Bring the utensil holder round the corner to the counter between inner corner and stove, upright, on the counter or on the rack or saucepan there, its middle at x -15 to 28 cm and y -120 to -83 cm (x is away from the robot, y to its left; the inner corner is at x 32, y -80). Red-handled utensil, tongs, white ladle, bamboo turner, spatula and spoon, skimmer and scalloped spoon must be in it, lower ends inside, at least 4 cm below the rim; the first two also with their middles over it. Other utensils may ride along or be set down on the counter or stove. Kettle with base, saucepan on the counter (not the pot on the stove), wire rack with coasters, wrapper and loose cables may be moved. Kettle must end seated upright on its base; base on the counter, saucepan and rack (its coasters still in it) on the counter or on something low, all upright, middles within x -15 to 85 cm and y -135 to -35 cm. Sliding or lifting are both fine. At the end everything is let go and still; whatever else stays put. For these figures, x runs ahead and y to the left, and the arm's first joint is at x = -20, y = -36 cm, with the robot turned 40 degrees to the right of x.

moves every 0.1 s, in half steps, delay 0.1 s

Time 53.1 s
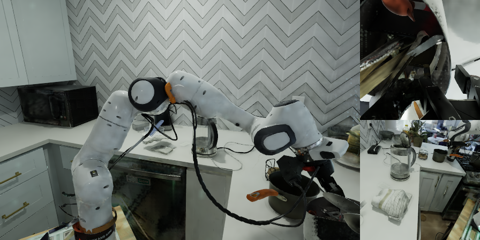C516 R620600377548585478528509596036e475524417

R504494501
R504494501
R496478507
R486464514
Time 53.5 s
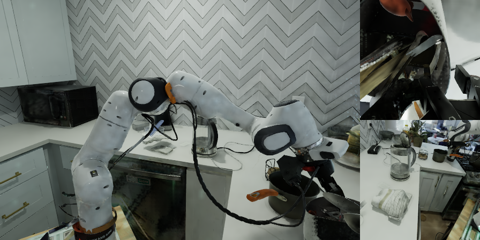C516 R620600377548585477529509595036e475524417

R465436521
R443410528
R418402531
R395406534
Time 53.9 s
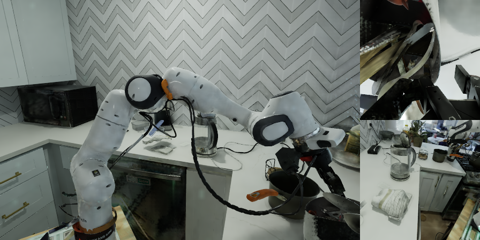C516 R618588380550583474530511595036e469520417

R377424535506498503500
R367438539507496504500
R392470534510496504500
R424496528513494504500
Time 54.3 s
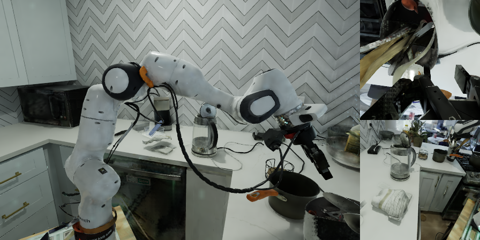C516 R607576383549582471531514594036e457513413

R452512517511494503500
R470518510507496504500
R480516508
R486512508
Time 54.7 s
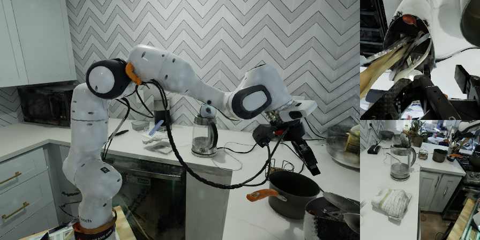C516 R600575385549584475530510595036e450509406

R489506506
R492502503
R494498500
R496496499
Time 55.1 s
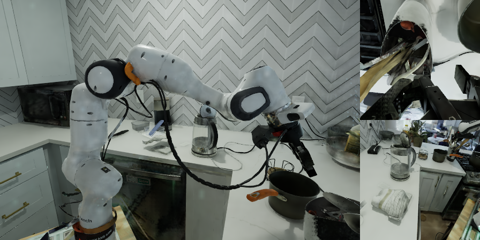C516 R599576386548585477529510595036e449509406

hold
hold
hold
hold
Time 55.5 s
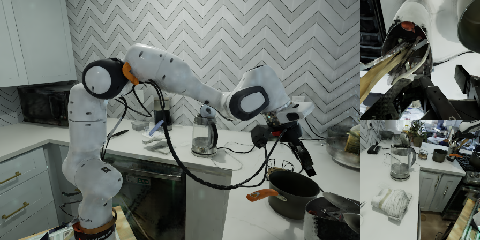C516 R598576386548585477529509595036e448508405

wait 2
R503502497
R503502497
R503502497
R503500497
R504500499
R504500499
R504500499
R504500499
R503500497
R503500497
R503498497
R503498497
R504496499
R504496499
R503498500
hold
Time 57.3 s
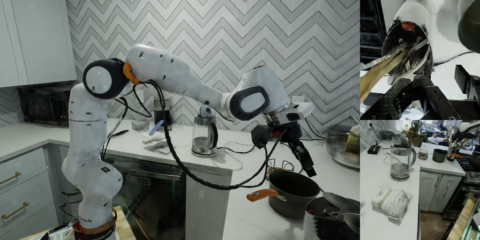C516 R599576386548585477529510595036e449508405

hold
hold
hold
hold
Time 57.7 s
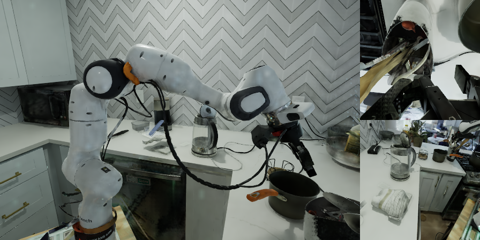C516 R599576386548585477529510595036e449508405

hold
hold
hold
hold
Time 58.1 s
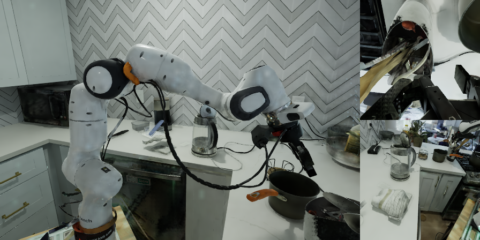C516 R599576386548585477529510595036e449508405

hold
hold
hold
hold
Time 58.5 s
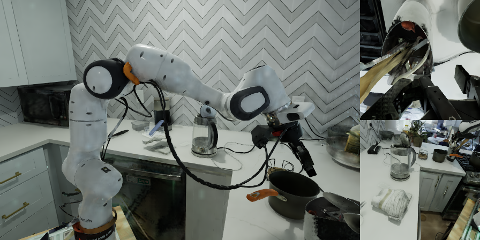C516 R599576386548585477529509595036e449508405

done
